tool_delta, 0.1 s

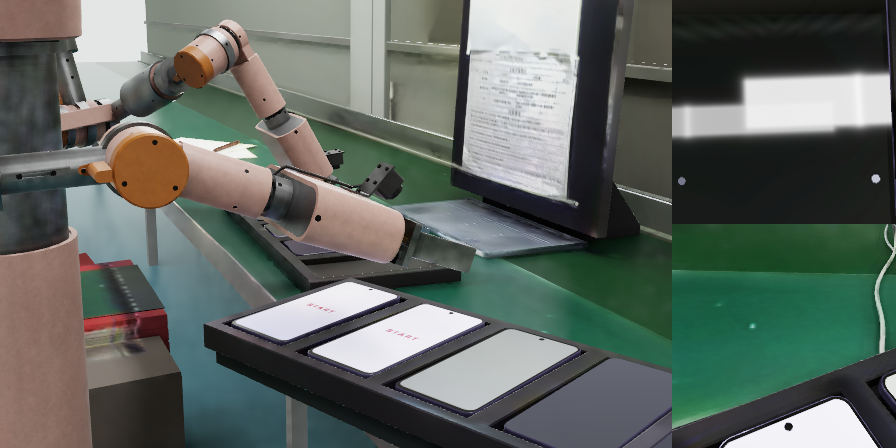R 92 215 786, 87 35 34, 37 -2 -93, 78. L -4 295 1252, 47 87 15, 33 -1 -95, 78. Camera 330, 0 24 97, 100 0 0

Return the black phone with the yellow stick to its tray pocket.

R500500500 L500502500501500500500
